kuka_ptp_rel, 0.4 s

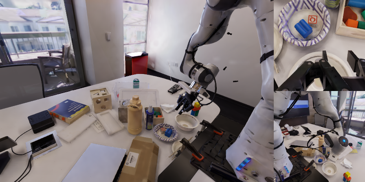R joints -8 31 -23 -139 77 138 17, 390 -160 125, 24 45 -86, 88 -48 0, 41. Camera 50 533 655, 65 -60 -47, -67 -74 2

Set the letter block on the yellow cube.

PTP_REL {A1 2.32, A2 1.01, A3 4.81, A4 -1.31, A5 9.62, A6 3.33, A7 -1.94}
GRIP(41.3)
